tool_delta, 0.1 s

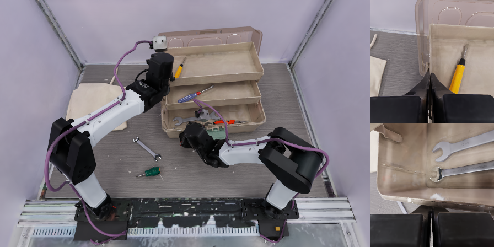R -25 796 398, -39 51 77, 85 51 10, 0. L -92 599 583, -7 29 95, 100 -4 8, 2. Camera 864, -1 87 49, 100 1 0

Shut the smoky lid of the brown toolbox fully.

R525486507502508504500 L484503456497496504498
